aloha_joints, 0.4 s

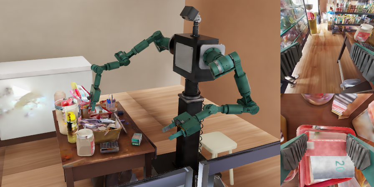R joints -33 76 63 -35 26 74 19, 652 -272 148, 25 0 -97, 1 -100 0, 61. L joints 116 98 -91 -121 26 27 -23, 362 466 248, 94 -1 -35, -1 -100 2, 80. Camera 937 1617 948, -32 -88 -34, -94 34 0
[2.029, 1.705, -1.591, -2.117, 0.452, 0.465, -0.401, 1.00, -0.579, 1.326, 1.093, -0.616, 0.462, 1.289, 0.336, 0.76]

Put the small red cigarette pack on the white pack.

[2.029, 1.705, -1.591, -2.117, 0.452, 0.465, -0.401, 1.00, -0.642, 1.250, 1.051, -0.852, 0.526, 1.408, 0.379, 0.70]
